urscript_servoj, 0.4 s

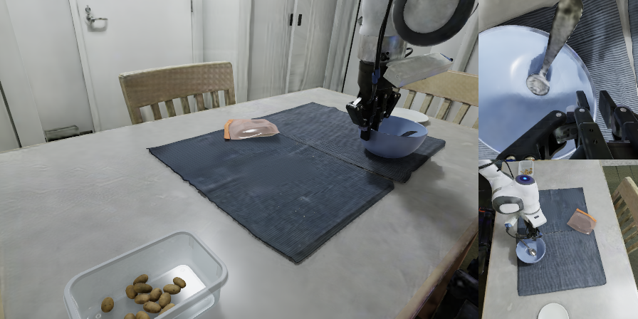R joints -19 18 5 -138 -28 155 24, 471 -130 65, -5 -16 -99, 26 95 -17, 20. Camera 186 514 314, 67 -59 -46, -64 -77 5
servoj([-0.3393, 0.3128, 0.0876, -2.4090, -0.4843, 2.6972, 0.4208])
rq_move(198)

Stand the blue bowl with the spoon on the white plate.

servoj([-0.3470, 0.2834, 0.0980, -2.4160, -0.4648, 2.6765, 0.4011])
rq_move(255)
